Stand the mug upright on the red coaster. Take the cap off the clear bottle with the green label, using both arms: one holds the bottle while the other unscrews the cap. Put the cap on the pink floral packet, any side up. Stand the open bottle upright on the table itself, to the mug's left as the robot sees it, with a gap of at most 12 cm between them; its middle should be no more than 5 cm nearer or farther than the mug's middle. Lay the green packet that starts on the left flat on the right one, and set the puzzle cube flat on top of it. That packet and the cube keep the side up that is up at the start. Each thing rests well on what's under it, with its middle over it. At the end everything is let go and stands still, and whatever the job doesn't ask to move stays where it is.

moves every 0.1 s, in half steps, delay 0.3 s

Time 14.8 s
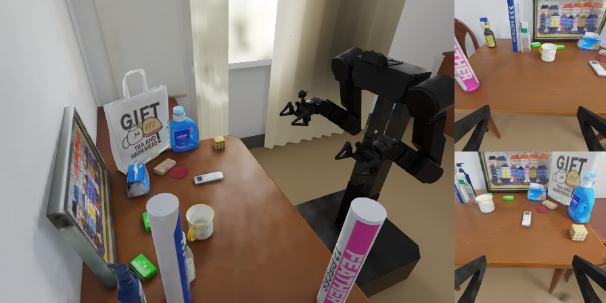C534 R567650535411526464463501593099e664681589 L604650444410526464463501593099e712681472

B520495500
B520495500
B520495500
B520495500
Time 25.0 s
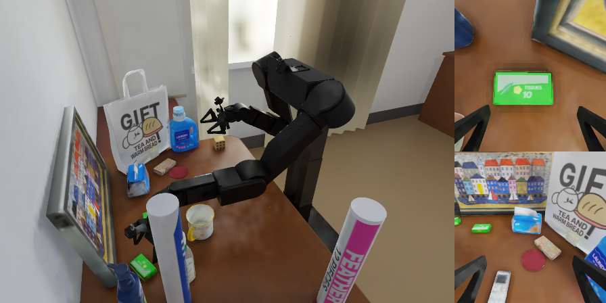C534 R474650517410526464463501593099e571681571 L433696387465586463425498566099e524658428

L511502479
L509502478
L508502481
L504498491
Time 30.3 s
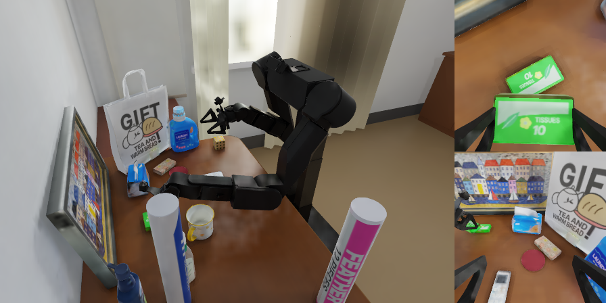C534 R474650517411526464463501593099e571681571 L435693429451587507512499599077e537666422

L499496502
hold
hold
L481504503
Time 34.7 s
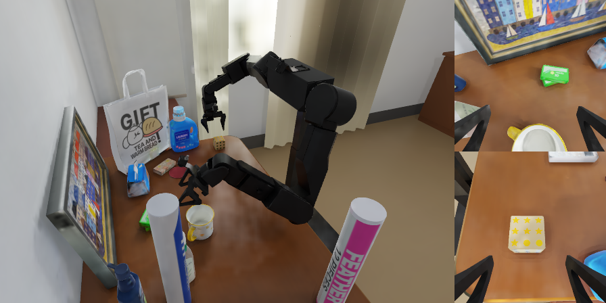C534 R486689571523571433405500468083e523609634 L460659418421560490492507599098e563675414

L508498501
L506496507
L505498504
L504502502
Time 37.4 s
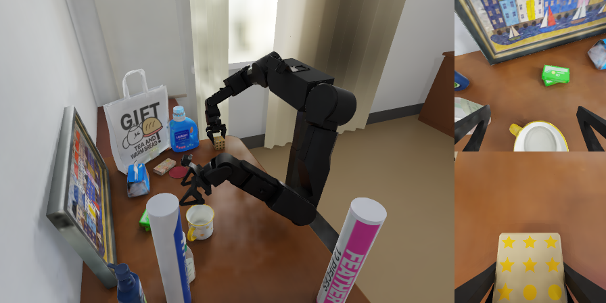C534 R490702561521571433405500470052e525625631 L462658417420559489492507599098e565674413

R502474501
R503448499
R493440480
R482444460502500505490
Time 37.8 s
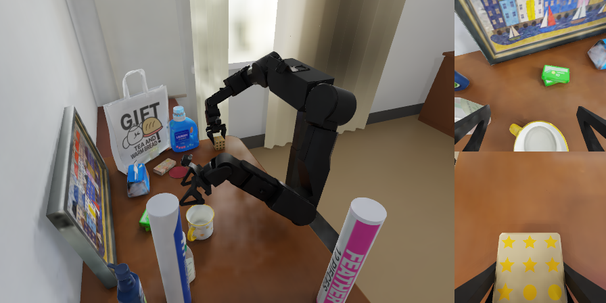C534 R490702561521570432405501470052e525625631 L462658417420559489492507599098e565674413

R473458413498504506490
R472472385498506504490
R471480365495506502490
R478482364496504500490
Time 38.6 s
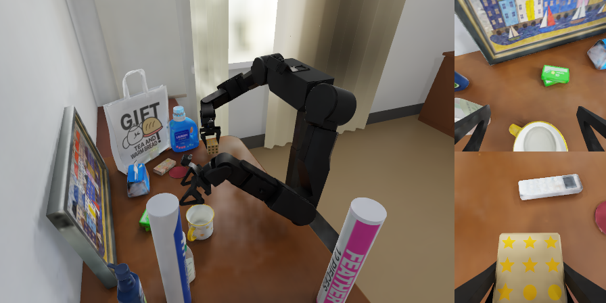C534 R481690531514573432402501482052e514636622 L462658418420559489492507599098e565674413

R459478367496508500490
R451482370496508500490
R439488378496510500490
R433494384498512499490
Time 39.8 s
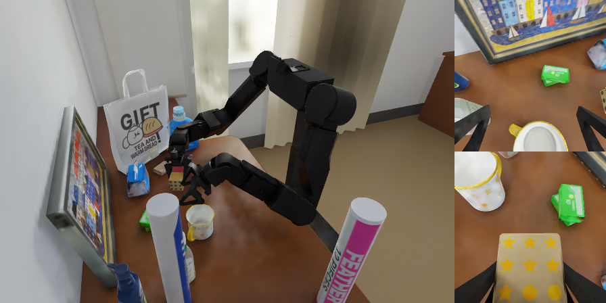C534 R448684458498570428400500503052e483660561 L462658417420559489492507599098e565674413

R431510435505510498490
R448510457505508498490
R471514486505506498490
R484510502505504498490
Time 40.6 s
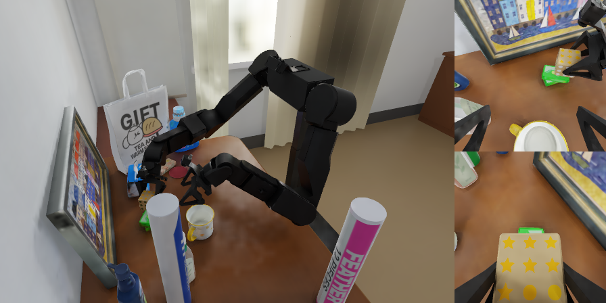C534 R427685434492570429401501513052e472647533 L462658417420559489492507599098e565674413

R495496502
R495496502
R495498502
R497498501
R497500501
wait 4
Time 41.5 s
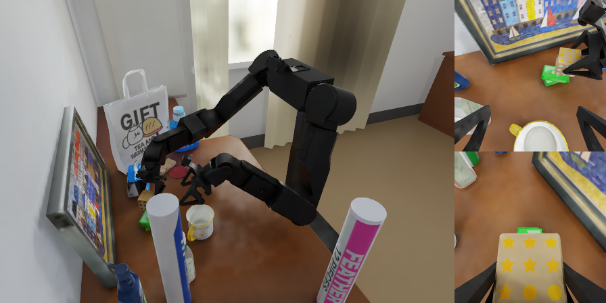C534 R427685434491571430401501513052e472646533 L462658417420559489492507599098e565674413

R498514488
R498528478
R504534474
R508532475
R503524486
R502518494
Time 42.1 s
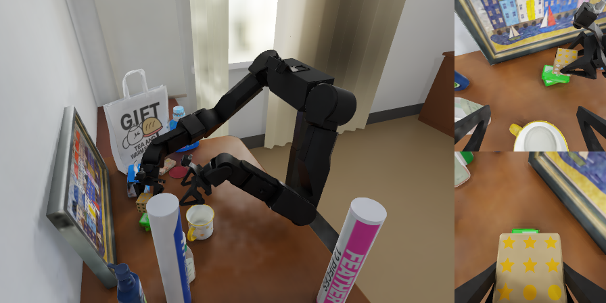C534 R425688432490570430401500514052e472645530 L462658417420559489492507599098e565674413

R504510495
R505506493
R506504492
R507502494
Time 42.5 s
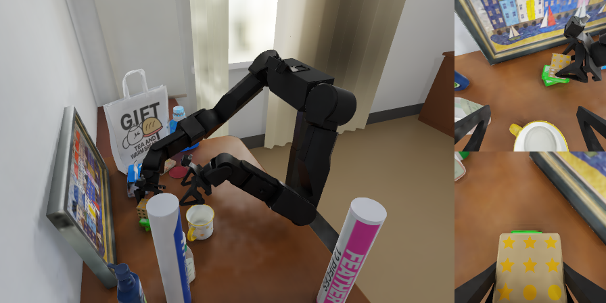C534 R425692431490571430401500514052e472643527 L462658417420559489492507599098e565674413

R507500494
R507498494
R507500494
R507500494
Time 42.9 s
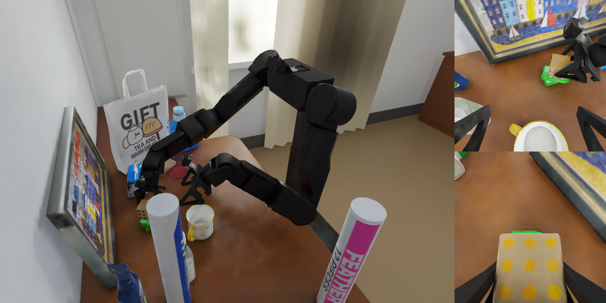C534 R425693430491571430401501514052e471643526 L462658417420559489492507599098e565674413

R507500494
R506500496
R503500497
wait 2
R502502501499500502530 L515498478496492509495
R501500503499500502530 L531496456494484519495
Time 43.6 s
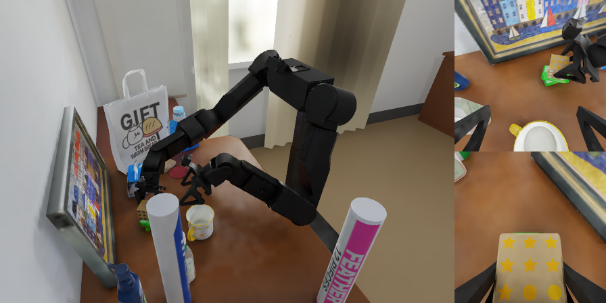C534 R426693430491571430401501513052e472643526 L462658417420559489492507599098e566675413

R501500503500500500527 L560500427494472530495
R501500503500500500507 L575494407492464542500
R502482520 L574504414492464540500
R506464539 L564516427492466536500
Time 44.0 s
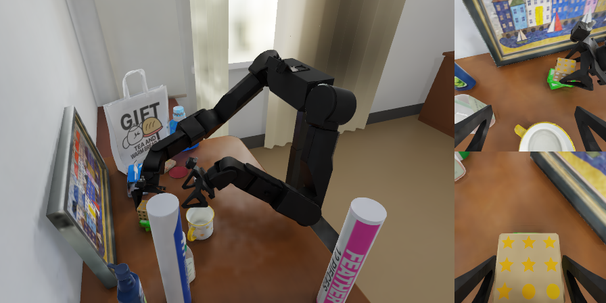C534 R425693430490571430401500514077e472643526 L465658412415550482484507598094e572676414

R504432569492504503500 L545522447496474526500
R500412589489510506500 L532538465500482515500
R512406598481518514500 L521570470502488510500
R523410596477524519500 L524600467502490505500
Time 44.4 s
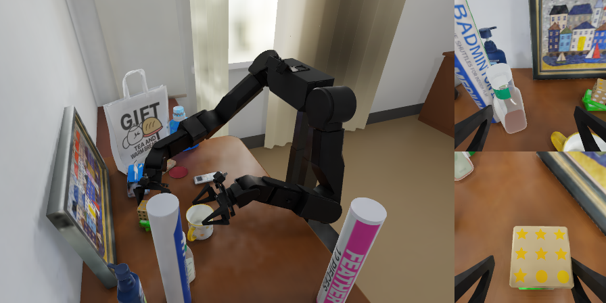C534 R429690434492572431401501513081e473647532 L479658395411521458459506591093e591680420

R538412598475524520500 L521626470506490502500
R535412599476526521500 L514632477506490500500
R529408603478526521500 L495604481507494499500
R531410604479526519500 L482578480507496499500
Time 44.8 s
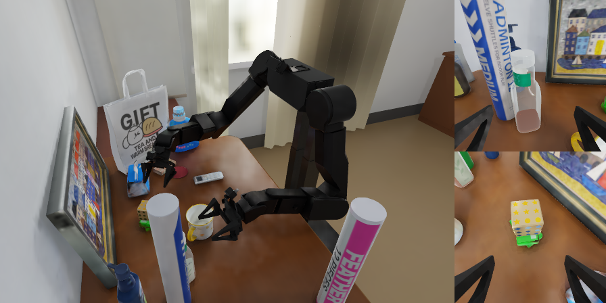C534 R431676453477564427404497528081e482660553 L484669388413509451451503587093e599681426

R529414607481528520500 L471538475
R532416606481528520500 L458516476
R534416607481528520500 L467500486
R533416609482528518500 L484502498
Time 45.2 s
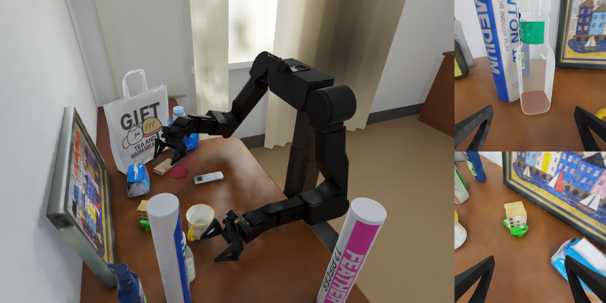C534 R437662473455550426413493548081e497669569 L484686384415510449449502586093e600682428

R529422603482528518500 L493504506
R527424598483526519500 L495506507
R523444575488520513500 L495504507
R516454556493514512500 L495504507
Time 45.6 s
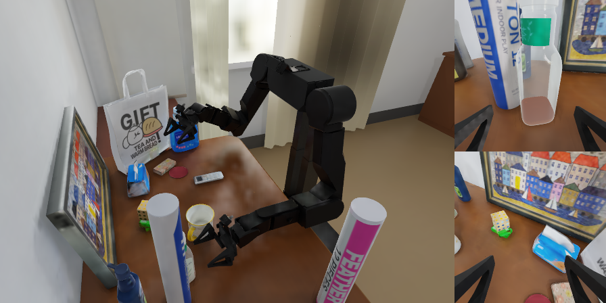C534 R443649494436536432425492566081e511673581 L480686380415509448448502585093e595682426

R508472529495508507500 L497502503
R502488516
R499492508
R497494507e496492509
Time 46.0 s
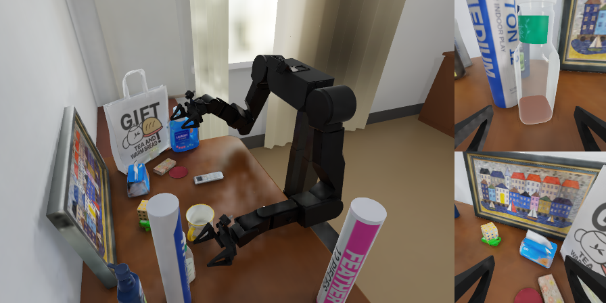C534 R447639506426525438435493575081e520674586 L479687381415509448448501586093e594682427

R497494507
R500496506
R501496503
hold
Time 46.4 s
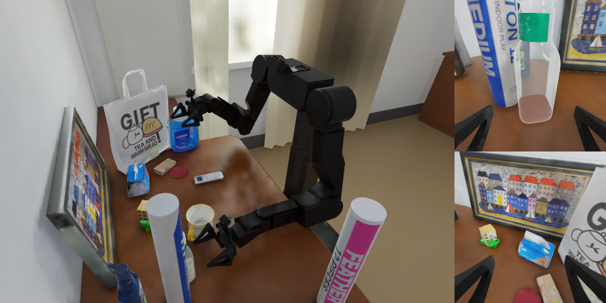C534 R446639507425524439436493576081e521674587 L479687381415510448448500585093e594682427

hold
hold
hold
hold
hold
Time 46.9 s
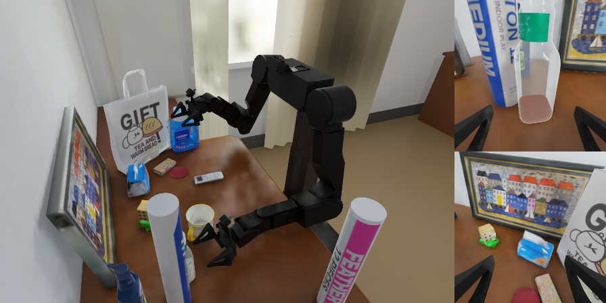C534 R447638508424524439436492576081e520674587 L479687381415510448448500585093e594682427

L477502493500494500491
L457504484500490500491
L440500478498492499500
L443500470
L457508474
L467510480
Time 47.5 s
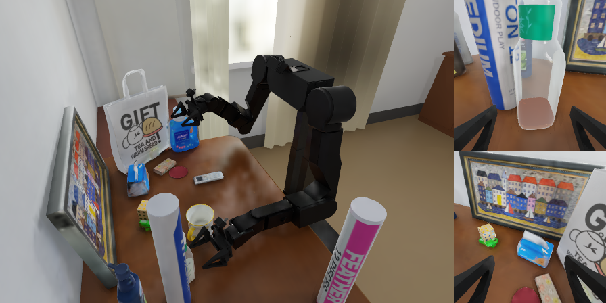C534 R447638508424524439436492576081e520673587 L474688379417510444444499583083e588683427

L480508490
L486502492
L493498497498502499460
L496496498498502499460
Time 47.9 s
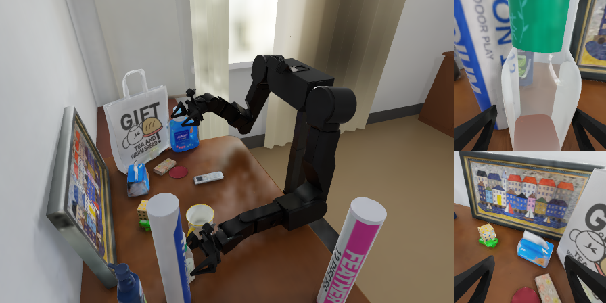C534 R447638508424524439436492576081e520673587 L467689374419510443442500582083e579682425

L498494499498500499460
L498494499498500499460
L497494501497502501460
L497492501497502501460
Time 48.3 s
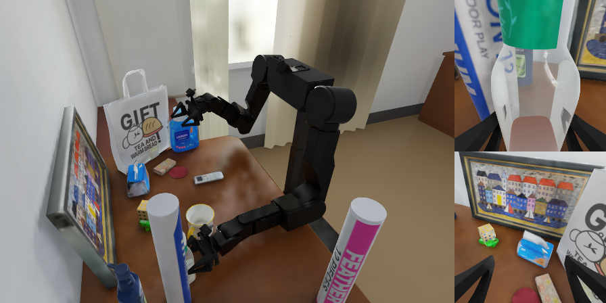C534 R447638508424524439436492576081e520673587 L466690373418510443443500582062e578682424

L500468511
L503442525
L518398540495508502490
L535370547496516505490
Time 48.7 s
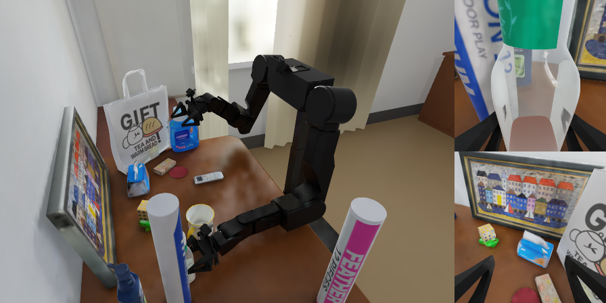C534 R447638508424524439436492576081e520673587 L466690374418511443443500582062e579682424

L549352544491520507490
L557346530489520506490
L554354542491522507490
L553366554491522507490
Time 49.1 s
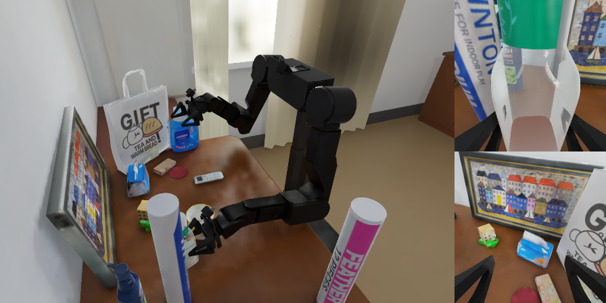C534 R447638508424524439436492576081e520673587 L469675382415515449449500586062e583682424

L541404562491522505490
L531434562491524505490
L520468573494540500490
L514484581491554496490
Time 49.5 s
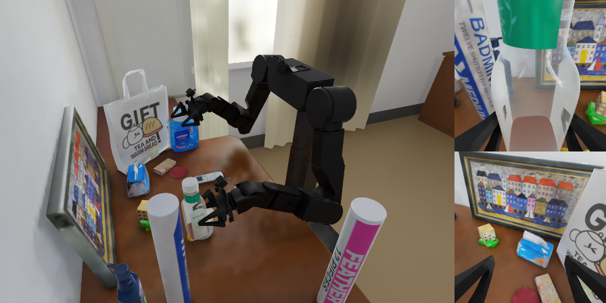C534 R447638508424524439436492576081e520673587 L477652392408514463463502593062e591679417

R501488477509496489489 L508506590485558494490
R501478455519494475489 L503522603489562495490
R499436418523488470494 L494546614492564493490
R504428396529486462500 L487562605491560490490
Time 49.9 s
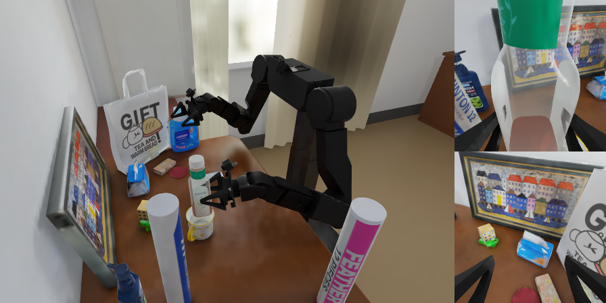C534 R447640508425529440436492576079e517672586 L479647408401514494495505600062e597674410

R518432393528482457500 L481558605493560491490
R524456419542482456500e265148532 L481556605493558491490
R537484472560490453500e336140515 L481560605491558490490
R556486480560492449500e399192462 L480558606493560491490
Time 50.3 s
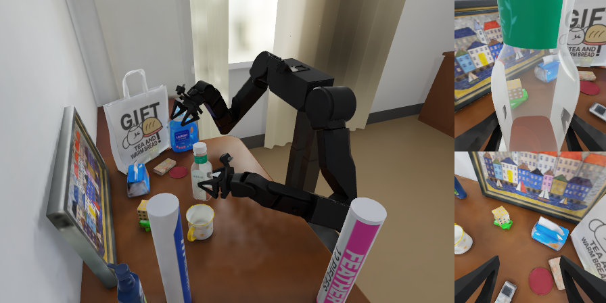C534 R450631492443557442429500570070e490658573 L478655435410518540542510590062e594668401

R569484496555492456500e449268446 L478552606497558492490
R565482501542490467500 L476550607499554493490
R562498491528490468500 L479544582497540492490
R542494487519494480500 L483534558498528495490
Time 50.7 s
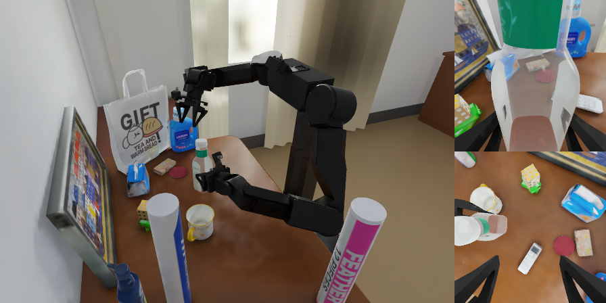C534 R463628484478589461422508562070e460605572 L477666457438526574578512562062e577665396

R515488491508500490500 L491518527499514497490
R497490490 L491506507
R495494491
R497492492 L499496502
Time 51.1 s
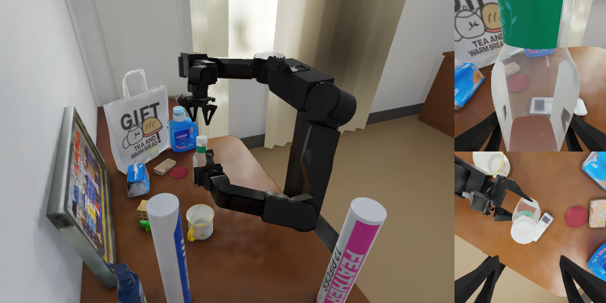C534 R475628484499598479421512560070e458588566 L474674473461529588592510537062e560664399

R497494492 L499496502
R497494492 L499496502
R499494493 L499496502
R500494496 L499496502
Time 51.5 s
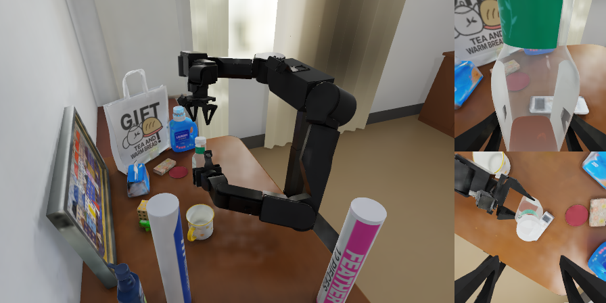C534 R475628484499598479421512560070e458587565 L474675473462530587592509537062e559664400

R499496497 L499496502
L499496502
L499496502
hold
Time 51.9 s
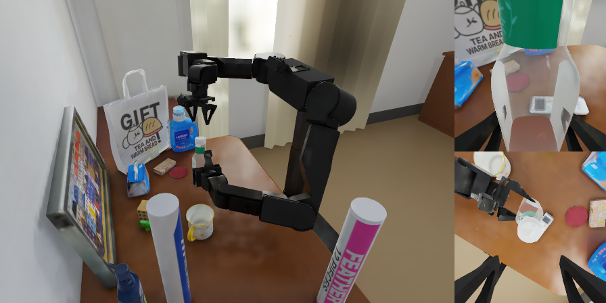C534 R474627483498598479421512560070e458586564 L474675473462530588592509537062e559664400

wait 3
R498518495
R497536490
R499560487
R503574488e496522488
R504566491e497510490
R501550498
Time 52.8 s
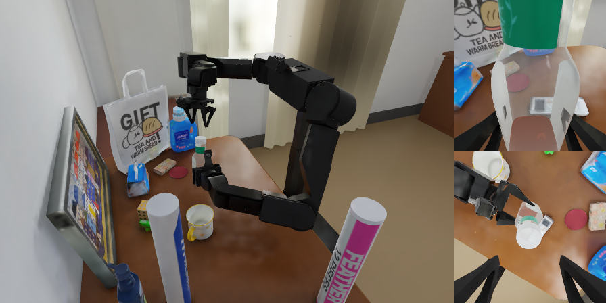C534 R473631482497598478421511560070e457587563 L474674473462529588592509537062e559664400

R500534494
R505532498
R504524500e501490498
R503514499e500480500
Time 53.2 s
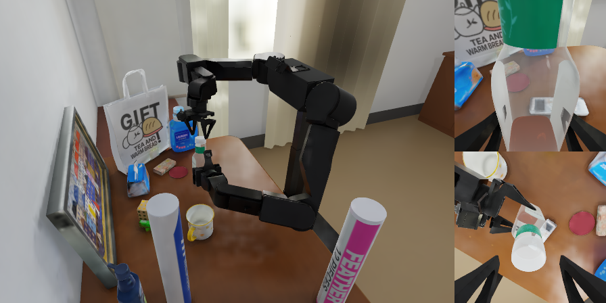C534 R473641479497598479421511560070e457590561 L474674473462529588592509537062e559664400

R497502503502498501460
R498498499498498499460
R497498501498502499460
R499500502500502500460
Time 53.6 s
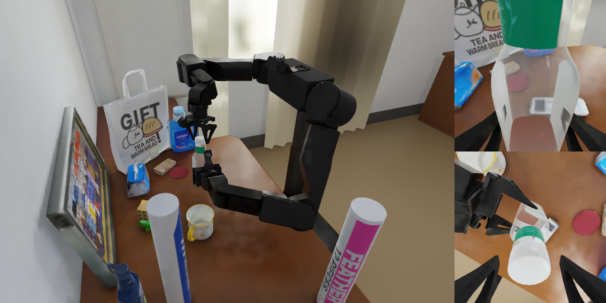C534 R474646479499598480421512560062e456590559 L474674473462529588592509537062e559664400

R499500502500500500460
R499500502498500499460
R499498502500476504490
R499498502500452511490
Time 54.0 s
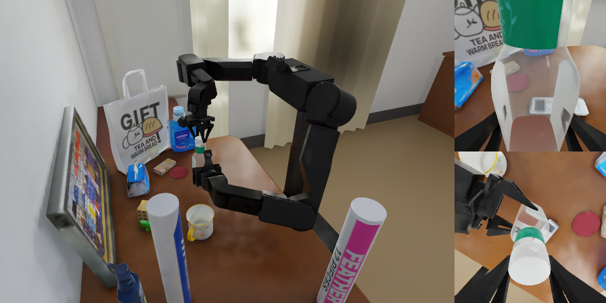C534 R474646479499598480421512560042e457590560 L474674473462529588592509537062e559664400

R500496504501426518490
R498496504502408520490
R496496505502404522490
R492496503502402522490e506462502
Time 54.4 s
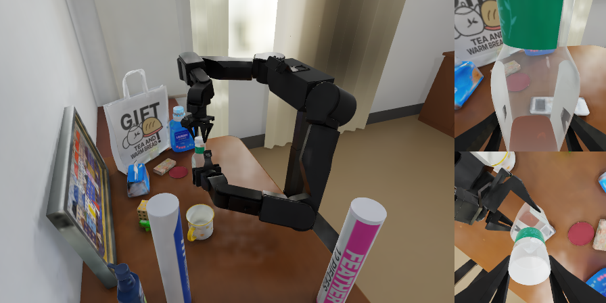C534 R474645479499598479407508537042e457588562 L473674473462529588592509537062e559664400

R492494503502404520490e504464491
R490492503502406522490
R493490497501416520490
R493490495501428518490
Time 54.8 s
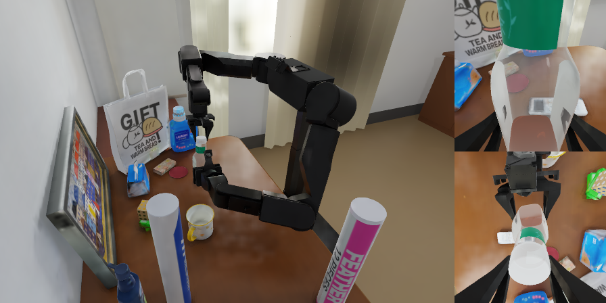C534 R475645479500598478408492461042e458582564 L474674474463529588593509536062e559664400

R495484496501446513490
R497482497500460511490
R496478498499480508490
R499476497
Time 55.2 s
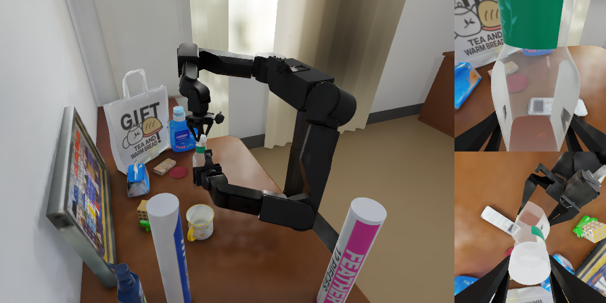C534 R474644480500598479449483416042e458579561 L474674474463529588593509536062e558664400

R498476499e503490503
R497480501
R498486499
R498492499
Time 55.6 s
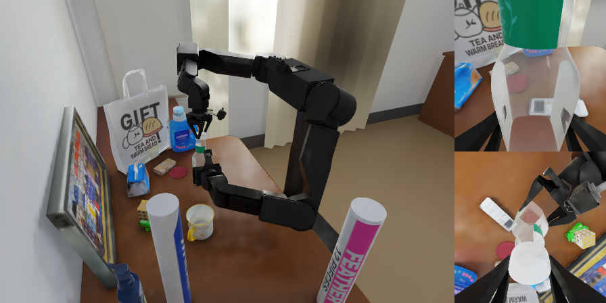C534 R474641480499598480461481410042e458577560 L474674474462529588593509537062e558664400

R498492499
R498494499
R498494499
R498492499
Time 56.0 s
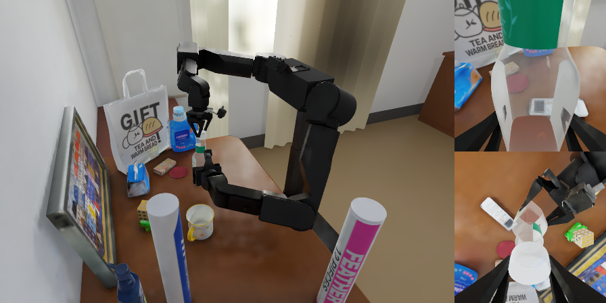C534 R474640480499598479461481410042e458577560 L474674474462529588593509537062e558664400

R498494499
R498496499
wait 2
R495482507
R493464512
